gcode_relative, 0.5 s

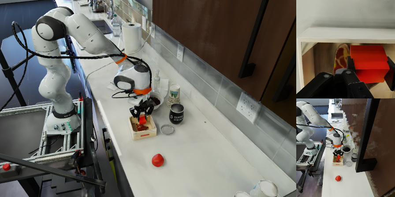R 434 -173 57, 0 1 -100, 100 4 0, 37. Camera 260 -1049 925, 18 76 -63, 97 -23 0

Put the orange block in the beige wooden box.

G91 G1 X0.3 Y1.4 Z-1.7 A0.0 B0.0 C0.0 S0.0
